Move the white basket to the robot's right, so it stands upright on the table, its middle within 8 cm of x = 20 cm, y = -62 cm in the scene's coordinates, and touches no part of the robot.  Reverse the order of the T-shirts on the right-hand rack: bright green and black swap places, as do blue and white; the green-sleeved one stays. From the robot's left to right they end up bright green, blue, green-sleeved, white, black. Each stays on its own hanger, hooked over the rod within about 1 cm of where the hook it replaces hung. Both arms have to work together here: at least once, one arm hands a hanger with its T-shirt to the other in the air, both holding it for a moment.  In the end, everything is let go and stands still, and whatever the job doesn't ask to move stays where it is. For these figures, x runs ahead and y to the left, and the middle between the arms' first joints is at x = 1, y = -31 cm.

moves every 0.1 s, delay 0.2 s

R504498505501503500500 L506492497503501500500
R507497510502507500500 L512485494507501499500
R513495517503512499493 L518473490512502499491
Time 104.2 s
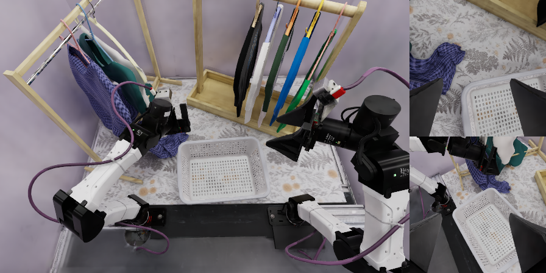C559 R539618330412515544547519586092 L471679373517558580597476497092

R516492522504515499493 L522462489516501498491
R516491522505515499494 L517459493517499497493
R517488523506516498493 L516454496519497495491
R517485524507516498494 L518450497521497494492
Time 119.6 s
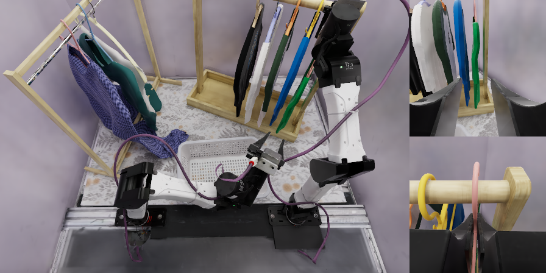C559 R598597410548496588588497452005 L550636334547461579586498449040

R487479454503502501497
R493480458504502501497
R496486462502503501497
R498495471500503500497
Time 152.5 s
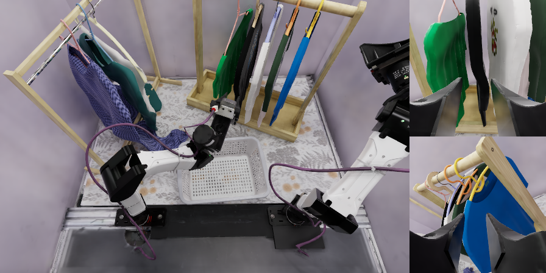C559 R604594374501494600576565503030 L522646384531463587594501467040

L515490532499504501500
L515491531499504501500
L512495524499503500500
L510498520498503500500
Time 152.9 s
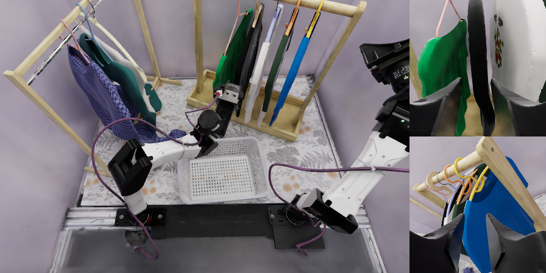C559 R604594374501494600576565503030 L526641395531462587595501467040

L508499517498503500500
L506497514499503499500
L504496514499503499494
L503498512499503499494
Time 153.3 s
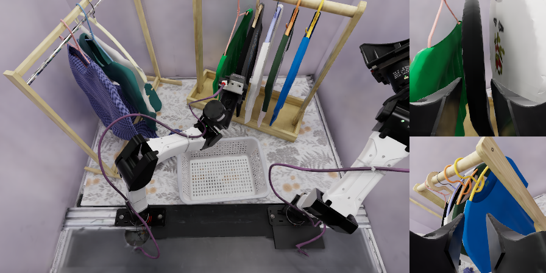C559 R604594374501494600576565503031 L529640400531464588594502467040

L504497512500503499495
L503498509
L503499509
L502498509
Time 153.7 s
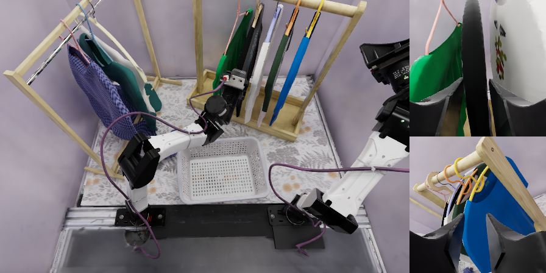C559 R604594374501494600576565503031 L530639404532464588594502467035

L502496510500501498500
L501496509
L500498507
L499500505
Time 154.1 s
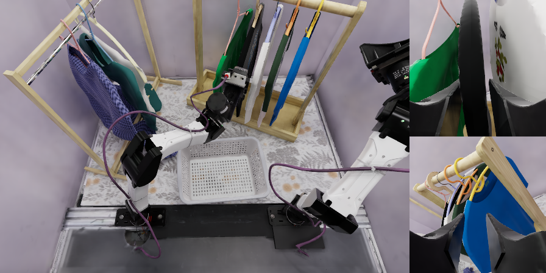C559 R604594374501494600576565503031 L531638405532464588594503467035

L498500504
L498499504
L498498504
L499499502
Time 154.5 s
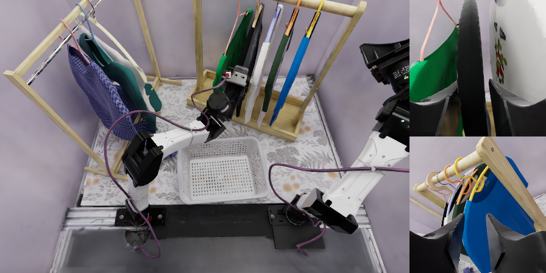C559 R604594374501494600576565503031 L531638406532464588594502467035

L501500500500502499464
L502500499500501500464
L502500499500501500478
L500500499500500500489
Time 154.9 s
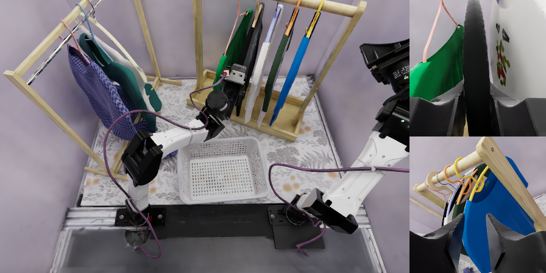C559 R604594374501494600576565503031 L531638407532464587594501466011

L500500499500500500489
L500500500500500500489
hold
hold
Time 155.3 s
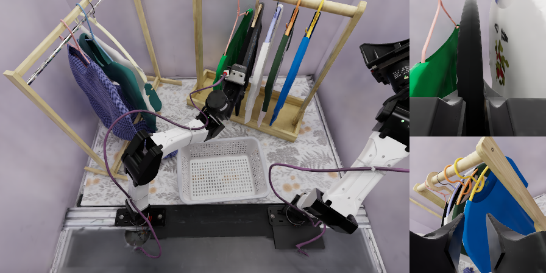C559 R604594374501494600576565503031 L531638407533464587594501465011

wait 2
L499496498
L499491497
L498487495
L498483494
L497484494
L497485493
L497486493
L496486493
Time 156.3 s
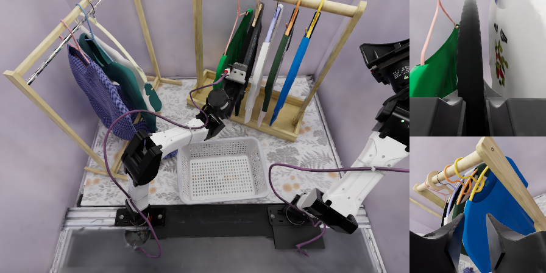C559 R604594374501494600576565503031 L531638407533465588594502465010

L496486493
L496486493
L496486493
L497487494
L497488495
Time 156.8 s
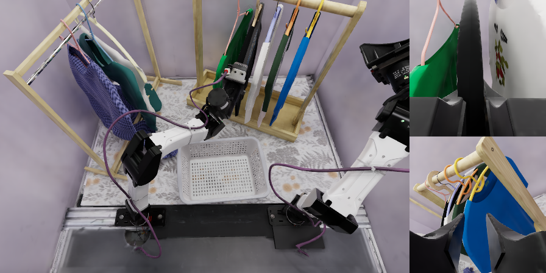C559 R604594374501494600576565503031 L531637407533466588594502465010

L497489497502500497490
L497489498502500497490
L497490498502500497490
L498490498502500497490
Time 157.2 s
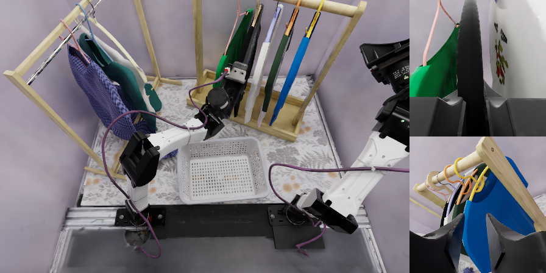C559 R604594374501494600576565503031 L531637406533467588594502466010

L498490498502500497490
L498491498502500497490
L498491498502500497490
L498491498502500497490
L498491499502500497490
L498492499502500497490
L498492499502500498490
L498493499502500498490
L498494499
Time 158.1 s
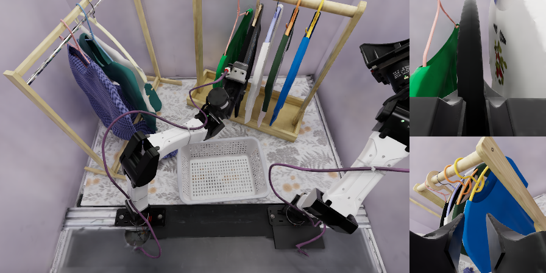C559 R604594374501494600576565503031 L531636406533466588594502466010

L499495499
L499497500
hold
hold
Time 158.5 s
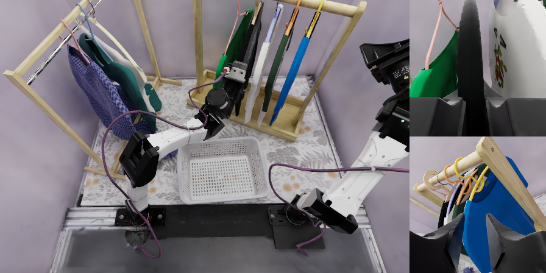C559 R604594374501494600576565503031 L530634406532464588594501466010

L500502501
L500502500
L500502501
L500502501
L500502501
L500500499
L500497497
L500494495500500500490
L500492494
L500492492
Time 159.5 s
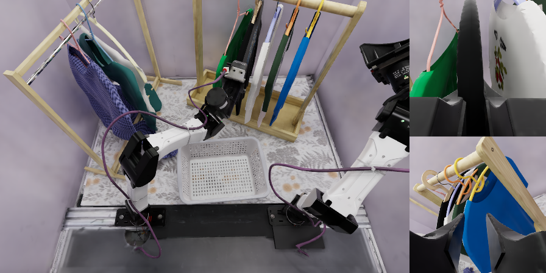C559 R604594374501494600576565503031 L530633405532463587594500466010

L501493492499500500490
L501494492
L500493492
L499493492
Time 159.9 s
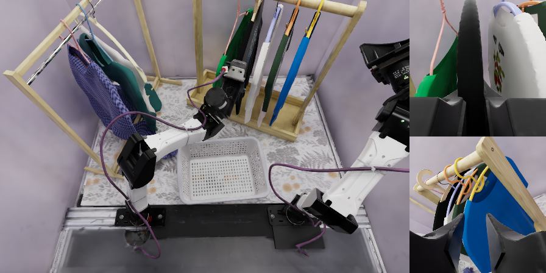C559 R604594374501494600576565503031 L530630403532462587594499465010

L499493492
L500494493498499502490
L501497494498499503490
L502502494497499504490
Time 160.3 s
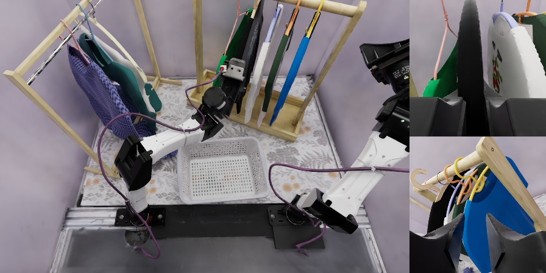C559 R604594374501494600576565503031 L529626401531461587594497465010

L502506494497500504490
L501508493497500505490
L501508492497500505490
L501509490495500506490
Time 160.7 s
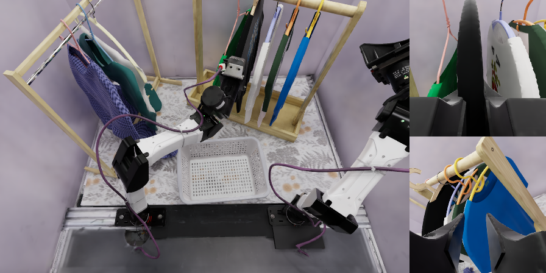C559 R604594374501494600576565503031 L528622398530460587594496465010

L501512490494499507490
L501513491494499507490
L502514494494499506490
L503515496494500506490
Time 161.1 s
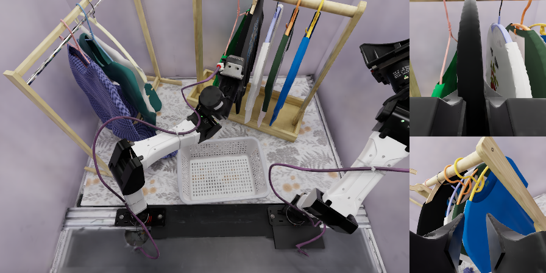C559 R604594374501494600576565503031 L527620394530462587594496465010

L503515496494500506490
L503515495494500506490
L503514494494500506490
L504514496494500506490
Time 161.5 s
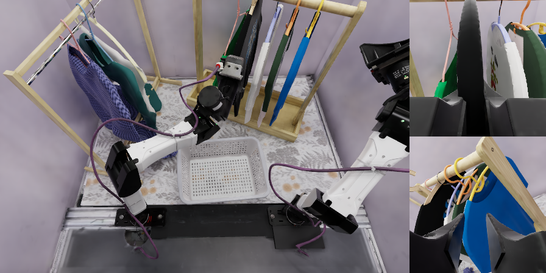C559 R604594374501494600576565503031 L526619393531464588594496466010

L505516499495500505490
L506517501495500505490
L507517502496500504490
L507516502496500504490
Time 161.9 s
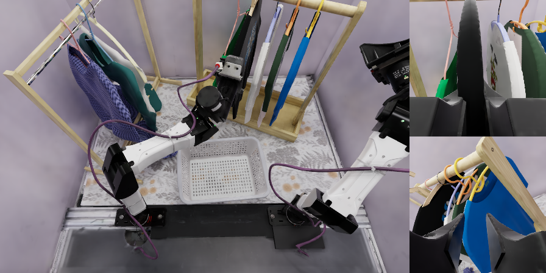C559 R604594374501494600576565503031 L525618391531466589594497466010

L507515502496501504490
L506514502497501504490
L505512502497500503490
L504509502
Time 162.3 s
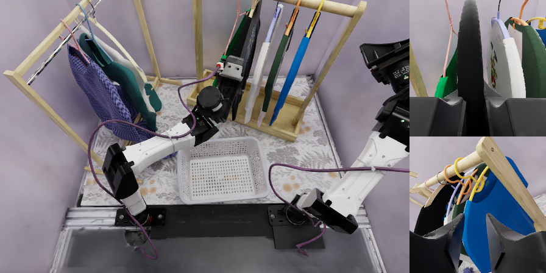C559 R604594374501494600576565503031 L525620391532468589594498466010

L504506502
L503505502
L502504502
L502504502
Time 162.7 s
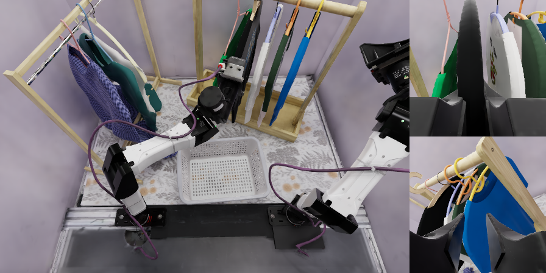C559 R604594374501494600576565503031 L526621391532470590594499466010

L502504502
L502503502
L502503502
L502502501
hold
L500498500
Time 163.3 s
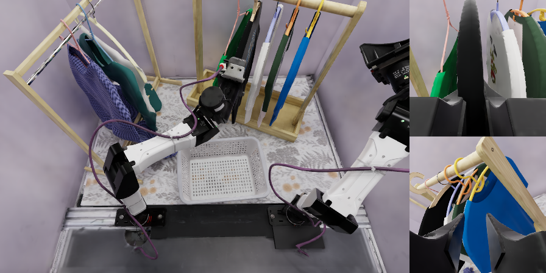C559 R604594374501494600576565503031 L527623391532471590594499466010

L499497500
L499497499
L499497499
L499497499
L499497500
L499497500
L499497499
L495493492499502499490
L491489485496504499490
L486485477494506500490
L479479470492507501490
L473472463493509502490
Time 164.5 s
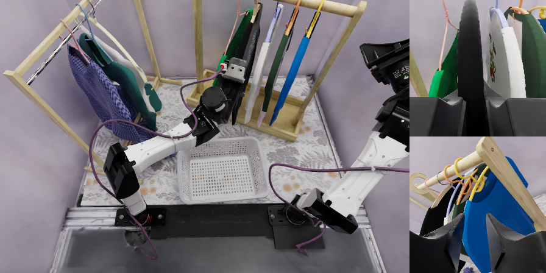C559 R604594374501494600576565503031 L526624390533474591594499465010

L472470460493511502490
L471475459493512503490
L473483459491513505490
L481495467492511506490
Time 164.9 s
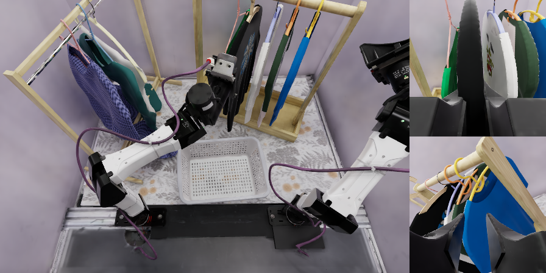C559 R604594374501494600576565503031 L518613380539477589591496459010

L482500469491512507490
L480503469491512508490
L479503469491512509490
L472498466493513508490
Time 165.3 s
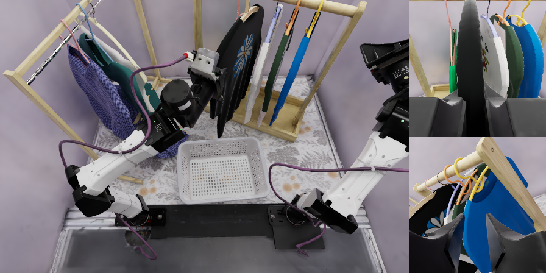C559 R604594374501494600576565503031 L511608370548483586587495451010

L467494466494513506490
L472497473495511505490
L472498473494512505490
L473501472494514506490
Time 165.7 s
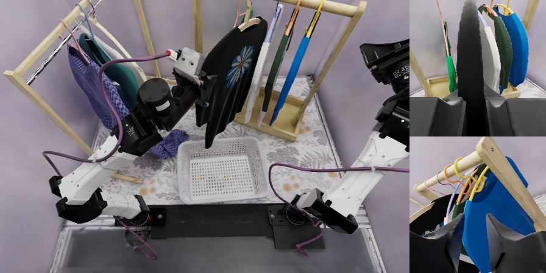C559 R604594374501494600576565503031 L503603360558488580581496441010

L480506478494512506490
L476505476494513506490
L473503474495513505490
L478503480495511505490
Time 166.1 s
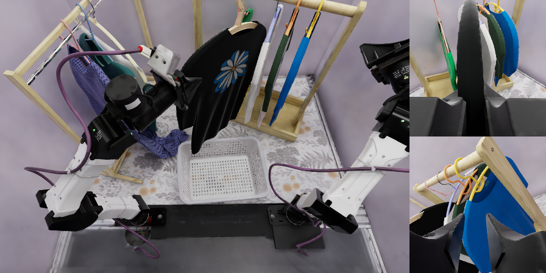C559 R604594374501494600576565503031 L495600354566491574575497433010

L477502480496511504490
L479501479496512503490
L478502482495512503490
L478501482495512503490
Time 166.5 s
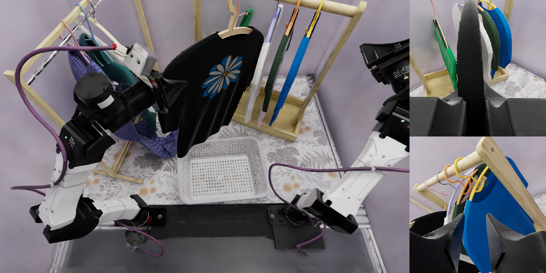C559 R604594374501494600576565503031 L486597350571492570570497429010

L482500481495513503490
L485500481495513502490
L489502484494513502490
L490504486492513502490
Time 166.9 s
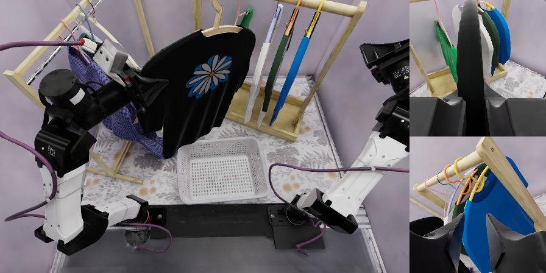C559 R604594374501494600576565503031 L476592346574491567567499426010

L491505487491512502490
L491506489489512501490
L492507488488512501490
L493507487487511500490
